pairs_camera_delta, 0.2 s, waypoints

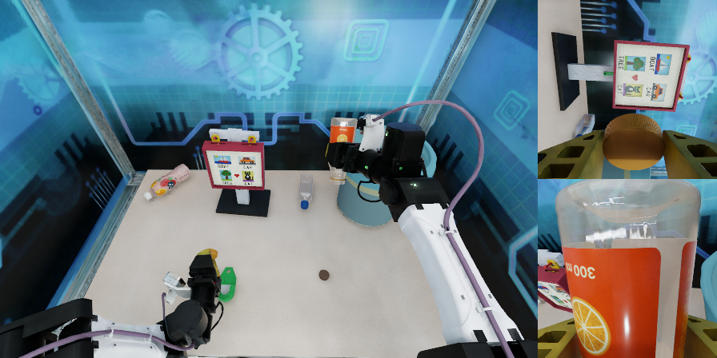R 181 -75 640, -35 -41 84, 93 -4 36, 53. L -157 206 677, -2 -72 70, -9 -69 -72, 38. Camera 807, -1 -69 -72

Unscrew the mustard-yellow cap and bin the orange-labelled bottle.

R: position x=+36 y=-38 z=+12 rotation rx=+6.5 ry=+3.3 rz=-5.5 grip=-39 | L: position x=+0 y=+0 z=+0 rotation rx=+0.0 ry=+0.3 rz=-0.3 grip=-38
